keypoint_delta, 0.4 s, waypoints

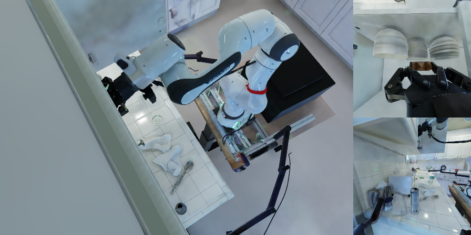R -262 713 303, -77 46 -44, 50 -1 -87, 64. Camera 1351, 0 93 37, 100 0 0

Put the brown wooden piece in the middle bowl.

R410514455502502496498502504
